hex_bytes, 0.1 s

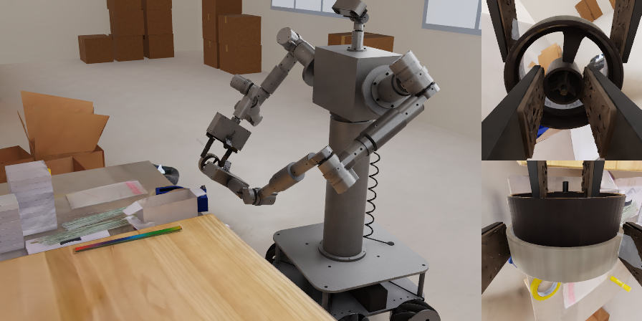R -105 669 1847, -52 82 -25, -74 -57 -35, 77. L -105 689 1810, -44 0 90, 74 57 36, 25. Camera 908, 0 34 94, 100 0 0

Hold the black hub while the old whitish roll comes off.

7F77FC7FB8008008002818018047F1800800800D1C
